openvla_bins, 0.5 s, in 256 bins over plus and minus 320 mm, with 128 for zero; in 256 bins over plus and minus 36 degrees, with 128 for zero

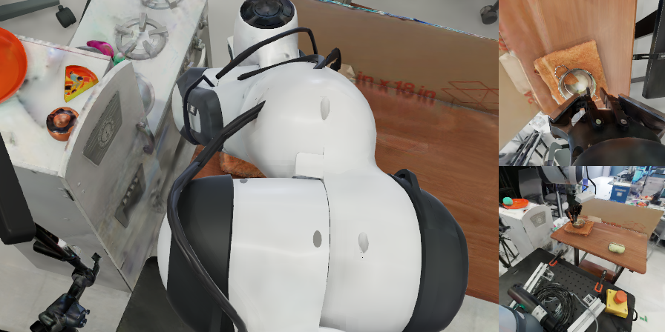R 19 -49 1093, 1 44 90, -45 80 -39, 30. Camera 1044, 0 -44 -90

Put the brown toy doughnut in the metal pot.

81 112 107 114 151 141 246
